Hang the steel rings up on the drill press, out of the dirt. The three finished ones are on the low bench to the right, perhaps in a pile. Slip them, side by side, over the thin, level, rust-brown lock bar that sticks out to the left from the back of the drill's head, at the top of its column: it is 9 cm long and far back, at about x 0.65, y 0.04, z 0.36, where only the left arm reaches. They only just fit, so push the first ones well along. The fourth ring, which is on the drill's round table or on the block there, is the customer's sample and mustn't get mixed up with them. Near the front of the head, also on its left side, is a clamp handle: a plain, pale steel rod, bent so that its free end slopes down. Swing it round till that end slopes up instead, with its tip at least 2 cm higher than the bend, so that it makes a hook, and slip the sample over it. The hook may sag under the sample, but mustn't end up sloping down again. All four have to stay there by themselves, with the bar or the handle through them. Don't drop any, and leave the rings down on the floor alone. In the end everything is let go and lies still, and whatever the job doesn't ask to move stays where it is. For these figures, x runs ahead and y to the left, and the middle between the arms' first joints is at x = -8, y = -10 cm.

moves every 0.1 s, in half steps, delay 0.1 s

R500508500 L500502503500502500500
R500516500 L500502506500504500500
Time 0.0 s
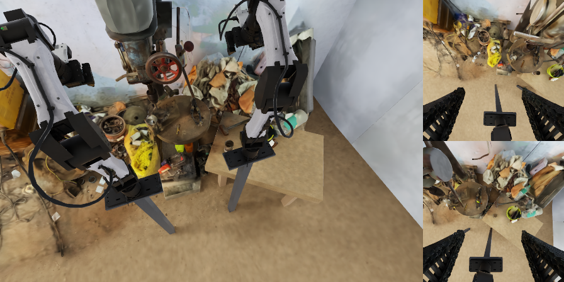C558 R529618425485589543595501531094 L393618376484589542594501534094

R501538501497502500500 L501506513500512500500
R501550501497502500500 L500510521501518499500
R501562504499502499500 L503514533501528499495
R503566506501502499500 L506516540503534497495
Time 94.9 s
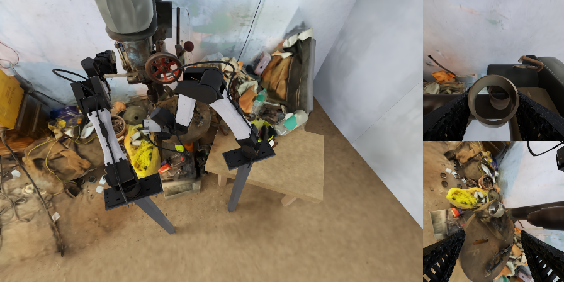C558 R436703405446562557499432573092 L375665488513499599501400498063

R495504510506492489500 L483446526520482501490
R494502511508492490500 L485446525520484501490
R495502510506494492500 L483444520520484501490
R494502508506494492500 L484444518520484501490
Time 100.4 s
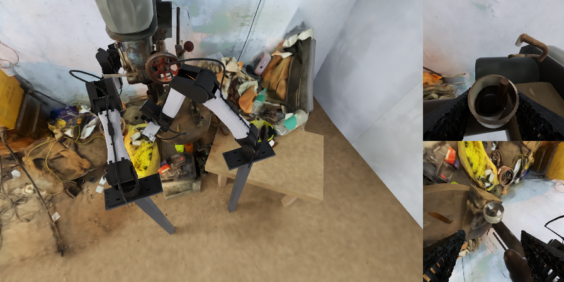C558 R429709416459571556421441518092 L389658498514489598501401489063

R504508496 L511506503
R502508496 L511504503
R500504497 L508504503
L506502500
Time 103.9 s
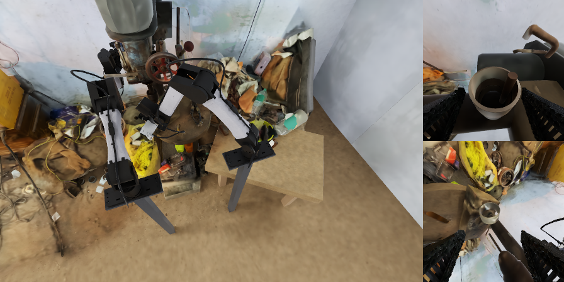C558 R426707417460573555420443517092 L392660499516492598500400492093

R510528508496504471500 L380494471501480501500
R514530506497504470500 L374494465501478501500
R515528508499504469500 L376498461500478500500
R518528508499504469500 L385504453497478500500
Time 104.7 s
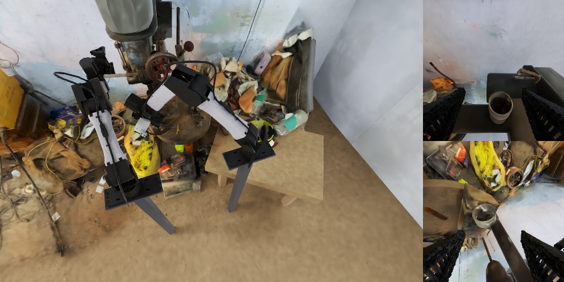C558 R420708420472580553412456520092 L367666489502499600498400499093

R521526505500502476500 L392486434503478506500
R522524504501502477500 L412482447504482507500
R522524504501502477500 L414486446504482507500
R522526504501502477500 L414490443502482509500
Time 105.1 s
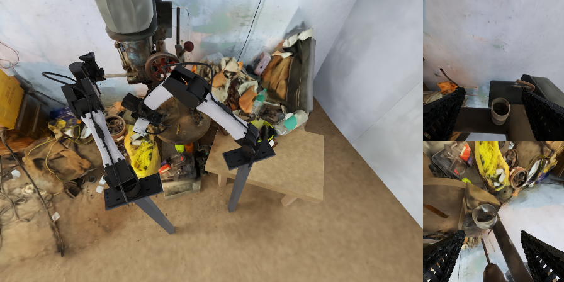C558 R420709420477582553410461520092 L355668481494503600495400503093

R521526505501502477500 L407494436502480509500
R522524504501502480500 L415488445504482510500
R522526504501502480500 L412488439502480511500
R524526505501502480500 L413490436499480511500
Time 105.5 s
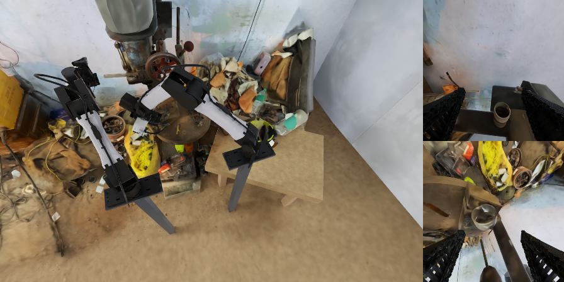C558 R419710421480583552409465521092 L346671474488507599493400506093

R519528507501502477500 L410494430498480510500
R524526505501502480500 L421488442499482511500
R524526505502502479500 L421498436498482510500
R527528506502502479500 L423506432495482510500
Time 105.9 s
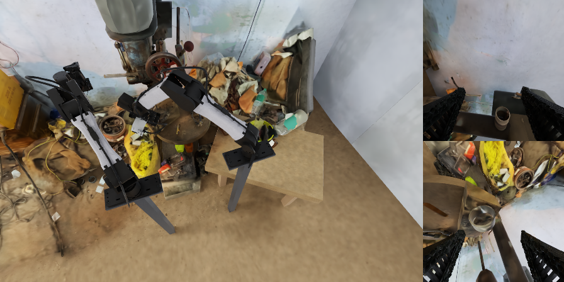C558 R418711422483584552408468521092 L338672467482509598493401508093

R522528507502502479500 L419516425492480510500
R524526505501502480500 L428506438495484510500
R525526504501502480500 L430508434494484511500
R525528504501502480500 L431514430491484511500
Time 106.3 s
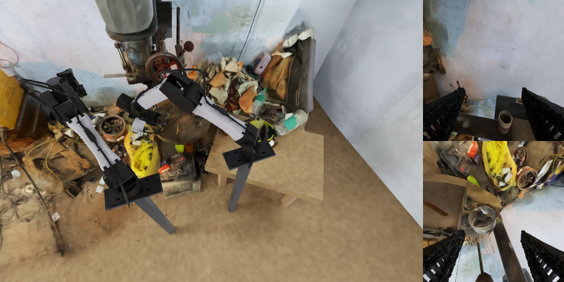C558 R417712423486584552406471521092 L330676459476513596492401512093

R525530507501502480500 L430524420488482508500
R525532507501502480500 L425532411485480508500
R528532507501502480500 L426536406484480506500
R528530510502502482500 L428540406483480508500
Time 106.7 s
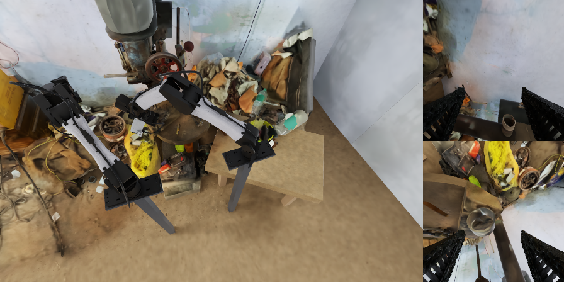C558 R416714423488585552406474521092 L324680450470518594491402516093

R528526507502502485500 L445526431487486506500
R529526509502502485500 L451530431487486506500
R529526511502502485500 L451534425484486506500
R528530513502502485500 L449546411480484505500
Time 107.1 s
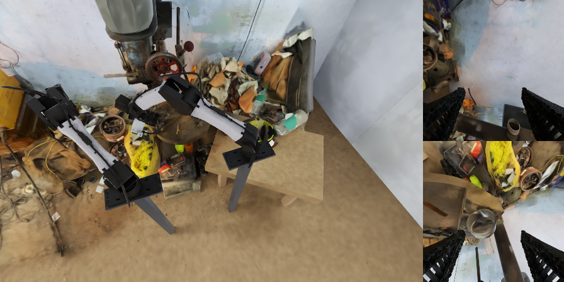C558 R416715423489585551405476521092 L318686441466524591490403521093

R528528513504502486500 L450534424484484506500
R529528511504502486500 L452538420483484505500
R526528511502502487500 L455540417483484505500
R526530514502502487500 L455550408480484505500
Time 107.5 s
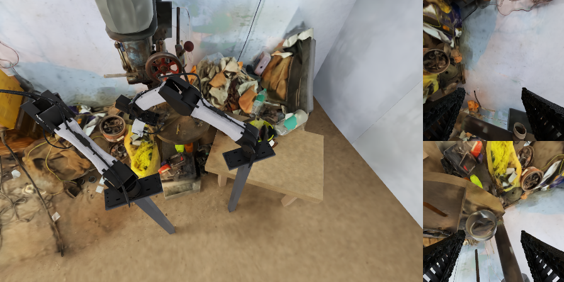C558 R416716424490585552405477521092 L314691432462530588488405527093

R525530513502502487500 L457540420483486505500
R525528513502502487500 L455542417481484506500
R522526512502502490500 L458546414480484505500
R522528512502502490500 L460558404477484504500
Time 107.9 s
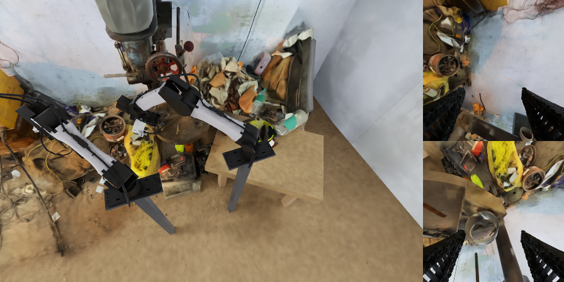C558 R417718425491585552405477521092 L311697423458535584487407533093

R524526511502502490500 L463548417480486502500
R522528512502502490500 L462552413479486503500
R519528512502502490500 L465556413479486503500
R518528511502502490500 L468562411477486502500
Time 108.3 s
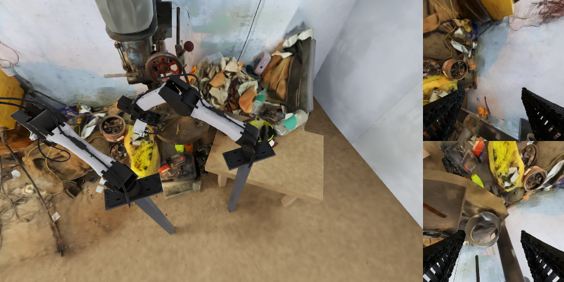C558 R417719426492585551405478521092 L307702414454541579486409539093

R519526509502502490500 L470562416479486500500
R521526511502500490500 L473560422480488499500
R521524511502500490500 L480562430482488498500
R521524511502502490500 L485564436482490498500
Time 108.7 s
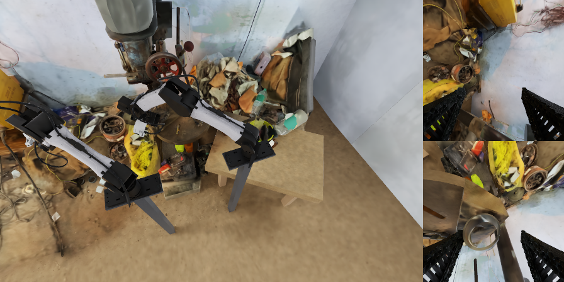C558 R417721427492585551405478521092 L304705406451544575485411543093

R519524509503502492500 L489566437483490496500
R518524508503502492500 L490566441483490496500
R519522507503502492500 L490566441483490493500
R522524507502502490500 L492568443483492493500
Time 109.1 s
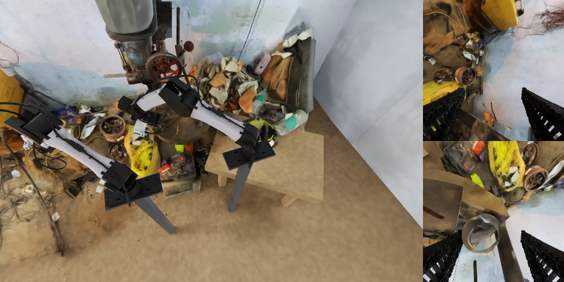C558 R417721427492585551405478521092 L302706403449546573486412545093

R521524508502502490500 L493570442483492493500
R521524508502502490500 L493570442485492495500
R521522508502502490500 L496568447486492494500
R521520508502502490500 L498568453488492492500
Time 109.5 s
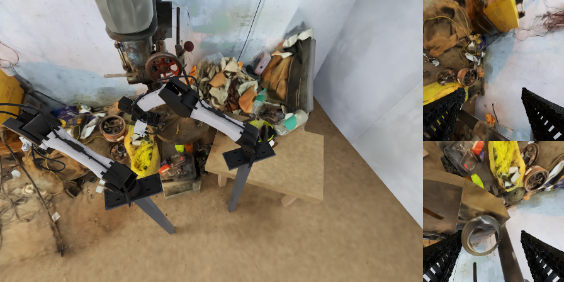C558 R417722427492585551405479521092 L301707400448547571486413547093

R519518507503502492500 L501566456488492492500
R519516507502502493500 L502566458488494492500
R515512505502500493500 L502568458488494492500
R511508501 L502566458488494492500
